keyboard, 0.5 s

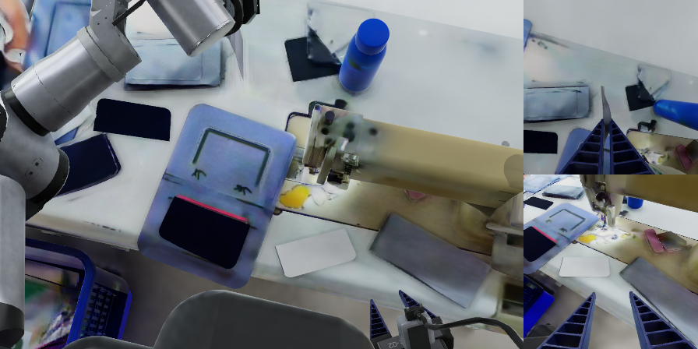R 195 1023 28, -25 56 79, 95 0 30, 45. L -52 916 457, 14 89 42, 99 -17 1, 9. Camera 1134, 0 98 22, 100 0 0

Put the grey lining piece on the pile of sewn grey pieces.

R> x1 L> a44 f33 s1 e1 j1 x9
